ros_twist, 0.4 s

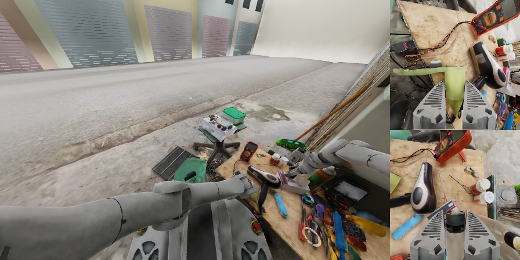R 452 -636 115, 25 5 -97, 62 -78 12, 67. L 361 -344 38, 28 -46 -84, 19 -83 52, 60. Base. Camera 43 24 808, 78 -1 -62, 0 -100 1

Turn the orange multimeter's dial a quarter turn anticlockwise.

right_twist: {linear: {x: -0.005, y: -0.002, z: -0.002}, angular: {x: 0.01, y: 0.01, z: -0.01}}
right_gripper: {position: 0.069}
left_twist: {linear: {x: 0.000, y: 0.000, z: 0.000}, angular: {x: 0.00, y: 0.00, z: 0.00}}
left_gripper: {position: 0.054}
cmd_vel: {linear: {x: 0.000, y: 0.000}, angular: {z: 0.000}}
